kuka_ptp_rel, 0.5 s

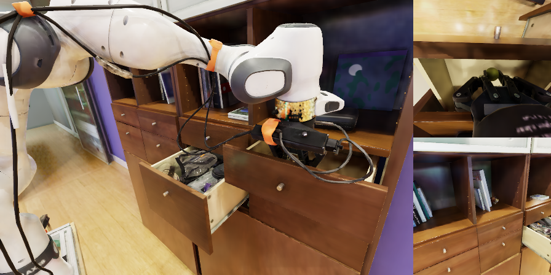R joints -24 25 -11 -88 14 120 -49, 620 -361 271, 19 5 -98, -18 98 1, 36. Camera 175 -597 571, 54 75 -37, 79 -61 -9

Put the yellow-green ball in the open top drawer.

PTP_REL {A1 -0.01, A2 0.71, A3 0.28, A4 -1.43, A5 0.01, A6 2.21, A7 -0.33}
GRIP(0.5)
